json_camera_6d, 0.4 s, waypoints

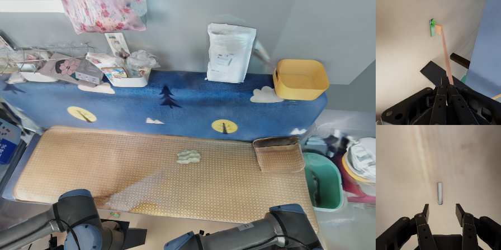R 73 747 1189, 4 48 87, -27 85 -46, 52. L -608 697 1120, 73 -7 68, 22 -92 -33, 1. Camera 1510, -5 -49 -87
{"right": {"position": [0.073, 0.747, 1.189], "rotation": [0.963, 0.214, -0.163, -0.266, 0.849, -0.456], "gripper": 0.052}, "left": {"position": [-0.608, 0.697, 1.120], "rotation": [-0.651, -0.388, 0.653, 0.219, -0.919, -0.328], "gripper": 0.001}}

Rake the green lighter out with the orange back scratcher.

{"right": {"position": [0.073, 0.747, 1.189], "rotation": [0.963, 0.214, -0.163, -0.266, 0.849, -0.457], "gripper": 0.052}, "left": {"position": [-0.622, 0.711, 1.079], "rotation": [-0.678, -0.306, 0.668, 0.263, -0.950, -0.168], "gripper": 0.000}}
